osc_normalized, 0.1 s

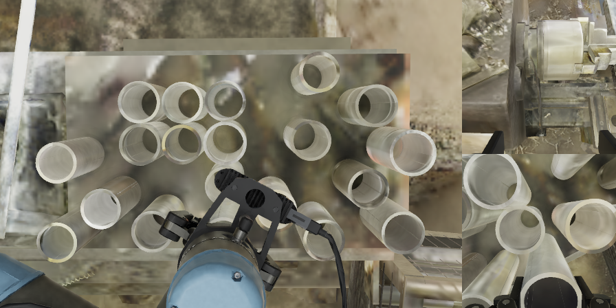R 543 -763 183, 0 0 -100, -48 -88 0, 50. L 375 343 441, 48 -1 -88, -1 -100 0, 88. Camera 699 -793 1008, -7 2 -100, -1 -100 -2

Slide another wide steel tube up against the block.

[-0.004, -0.002, -0.001, 0.003, 0.004, 0.008, 0.23, 0.000, 0.000, 0.000, 0.000, 0.000, 0.000, -1.00]
